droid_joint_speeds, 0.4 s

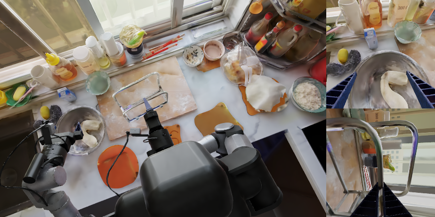R joints -31 -22 73 -124 55 94 -104, 394 -34 205, 98 5 -19, 19 -2 98, 9. L joints -2 29 23 -125 48 74 101, 435 323 164, 77 -22 -60, -25 -97 2, 103. Camera 132 -9 1065, 22 -10 -97, -39 -92 0

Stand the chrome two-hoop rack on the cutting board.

[0.10, 0.23, -0.04, 0.20, 0.17, 0.02, -0.06, 1.00, 0.00, 0.00, 0.00, 0.00, 0.00, 0.00, 0.00, 0.00]
